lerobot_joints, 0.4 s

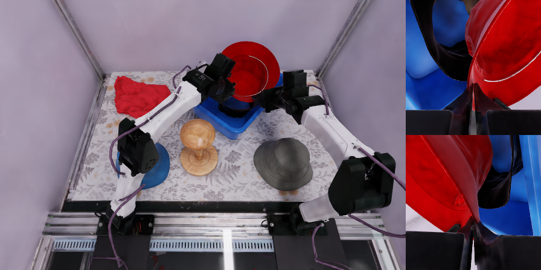R joints 10 87 69 -23 -8 84, 420 -173 217, 73 25 -64, -61 -20 -77, 1. L joints -40 125 125 -47 -11 -81, 441 -76 223, 65 -28 -71, 45 -61 65, 2. Camera -123 12 859, 51 2 -86, 0 -100 -2
{"right_j1.pos": 9.7, "right_j2.pos": 87.5, "right_j3.pos": 69.1, "right_j4.pos": -22.8, "right_j5.pos": -7.7, "right_j6.pos": 84.3, "right_grip.pos": 1, "left_j1.pos": -40.4, "left_j2.pos": 125.0, "left_j3.pos": 125.1, "left_j4.pos": -46.7, "left_j5.pos": -10.7, "left_j6.pos": -81.2, "left_grip.pos": 2}

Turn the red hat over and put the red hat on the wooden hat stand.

{"right_j1.pos": 9.8, "right_j2.pos": 87.2, "right_j3.pos": 69.0, "right_j4.pos": -22.4, "right_j5.pos": -7.1, "right_j6.pos": 84.2, "right_grip.pos": 0, "left_j1.pos": -40.6, "left_j2.pos": 124.0, "left_j3.pos": 124.4, "left_j4.pos": -47.3, "left_j5.pos": -11.0, "left_j6.pos": -81.4, "left_grip.pos": 0}
